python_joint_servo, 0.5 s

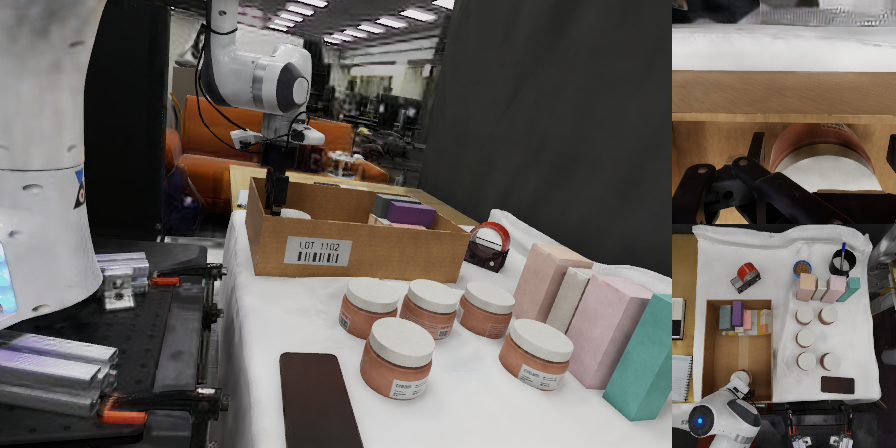R joints 41 24 7 -138 -14 160 59, 314 366 74, -1 -2 -100, 0 100 -2, 89. Camera 183 -450 347, 31 90 -31, 95 -27 19
arm.servo_j([0.711, 0.422, 0.124, -2.405, -0.247, 2.799, 1.030])
arm.gripper.move(0.089)

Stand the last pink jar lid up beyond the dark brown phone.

arm.servo_j([0.687, 0.473, 0.115, -2.350, -0.245, 2.813, 0.995])
